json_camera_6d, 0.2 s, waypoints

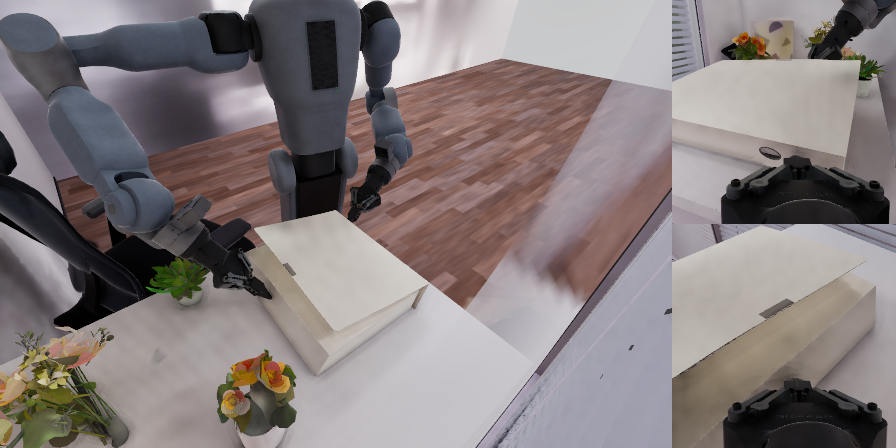R -141 150 688, 67 63 39, -13 62 -77, 0. L 30 2 869, -50 76 -41, -85 -34 41, 0. Camera 592, 0 -78 -63
{"right": {"position": [-0.141, 0.150, 0.688], "rotation": [0.726, -0.471, -0.500, -0.130, 0.620, -0.774], "gripper": 0.000}, "left": {"position": [0.030, 0.002, 0.869], "rotation": [-0.175, -0.555, -0.813, -0.847, -0.337, 0.412], "gripper": 0.000}}

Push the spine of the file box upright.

{"right": {"position": [-0.139, 0.148, 0.692], "rotation": [0.727, -0.471, -0.500, -0.124, 0.627, -0.769], "gripper": 0.000}, "left": {"position": [0.015, 0.001, 0.854], "rotation": [-0.173, -0.564, -0.807, -0.845, -0.336, 0.416], "gripper": 0.000}}
